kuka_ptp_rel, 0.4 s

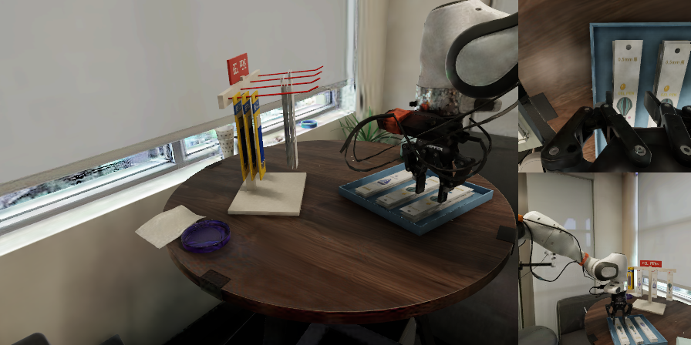R joints 0 -4 -4 -129 -1 125 103, 509 -39 43, -1 0 -100, 96 -28 -1, 47. Camera 302 626 386, 67 -63 -39, -71 -70 -9

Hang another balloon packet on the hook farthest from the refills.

PTP_REL {A1 0.05, A2 0.59, A3 0.10, A4 -0.55, A5 0.04, A6 1.14, A7 0.13}
GRIP(46.9)
